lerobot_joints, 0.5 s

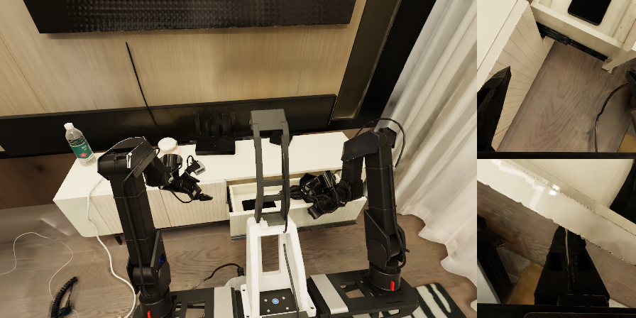R joints 16 99 -12 -49 -1 -16, 264 -238 258, 38 22 -90, 50 -87 0, 0. L joints -13 86 -38 -18 -27 46, 338 200 371, 37 -62 -69, -87 -50 -1, 100. Camera -294 131 1066, 75 -8 -65, -11 -99 0
{"right_j1.pos": 16.4, "right_j2.pos": 98.9, "right_j3.pos": -12.4, "right_j4.pos": -49.1, "right_j5.pos": -1.0, "right_j6.pos": -15.5, "right_grip.pos": 0, "left_j1.pos": -13.0, "left_j2.pos": 86.0, "left_j3.pos": -37.6, "left_j4.pos": -17.8, "left_j5.pos": -27.4, "left_j6.pos": 46.0, "left_grip.pos": 99}

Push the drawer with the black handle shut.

{"right_j1.pos": 16.3, "right_j2.pos": 103.7, "right_j3.pos": -25.9, "right_j4.pos": -49.1, "right_j5.pos": -2.5, "right_j6.pos": -10.8, "right_grip.pos": 0, "left_j1.pos": -12.9, "left_j2.pos": 86.0, "left_j3.pos": -37.6, "left_j4.pos": -17.8, "left_j5.pos": -27.4, "left_j6.pos": 46.0, "left_grip.pos": 100}
